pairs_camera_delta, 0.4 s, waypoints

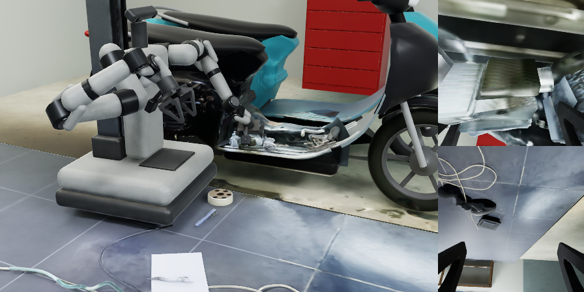R -99 -94 1515, 54 84 6, 36 -29 89, 89. L 163 -48 2357, 26 57 78, -95 0 32, 90. Camera 905, 0 -94 -34

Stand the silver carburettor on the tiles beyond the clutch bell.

L: position x=+4 y=+13 z=+15 rotation rx=-0.2 ry=+0.1 rz=+0.1 grip=-1
